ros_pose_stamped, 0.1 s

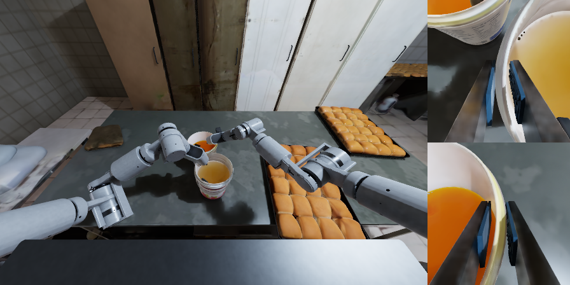R 691 -11 148, 63 30 -71, 38 -92 -5, 13. L 502 73 169, 32 -21 -92, -46 -89 4, 12. Base. Camera 60 0 752, 71 0 -71, 0 -100 0
right_pose: {position: {x: 0.6915, y: -0.0106, z: 0.1479}, orientation: {x: -0.909, y: -0.172, z: -0.367, w: 0.095}}
right_gripper: {position: 0.0125}
left_pose: {position: {x: 0.5023, y: 0.0732, z: 0.1691}, orientation: {x: 0.953, y: -0.230, z: 0.185, w: 0.068}}
left_gripper: {position: 0.0125}
base: {forward: 0.0000, left: 0.0000, turn_left: 0.000}

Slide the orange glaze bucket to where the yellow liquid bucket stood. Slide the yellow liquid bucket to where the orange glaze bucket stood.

right_pose: {position: {x: 0.6894, y: -0.0083, z: 0.1483}, orientation: {x: -0.910, y: -0.170, z: -0.366, w: 0.096}}
right_gripper: {position: 0.0000}
left_pose: {position: {x: 0.5034, y: 0.0700, z: 0.1690}, orientation: {x: 0.952, y: -0.233, z: 0.186, w: 0.072}}
left_gripper: {position: 0.0000}
